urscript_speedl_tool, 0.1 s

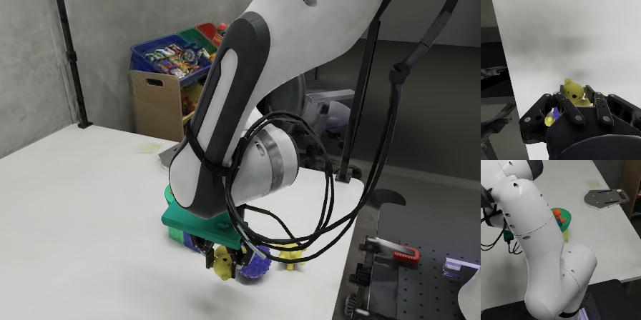R -34 524 516, -4 100 -3, -90 -2 43, 51. Camera 644, 0 49 87, 100 0 0

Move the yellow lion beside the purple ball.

speedl(in_tool([0.044, 0.079, 0.113, -0.06, 0.02, 0.66]), a=5)
rq_move(221)
